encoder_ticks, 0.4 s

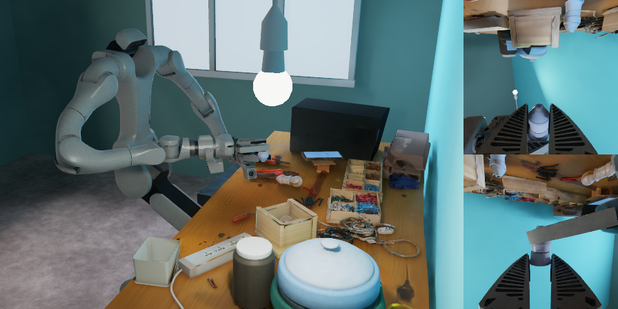R joints -88 -58 -37 -135 -140 -2 24, 532 -6 256, 85 53 0, -53 85 1, 42. L joints 68 47 63 -86 134 49 11, 532 -6 205, 62 -74 28, 77 64 1, 40. Camera 1074 -1590 828, -36 87 -34, 92 39 0
1050,1384,1627,514,460,2026,2319,42,2826,2585,2760,1066,3577,2606,2177,40

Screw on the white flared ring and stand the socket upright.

1048,1483,1569,482,373,2108,2468,37,2845,2586,2754,1039,3619,2599,2109,26
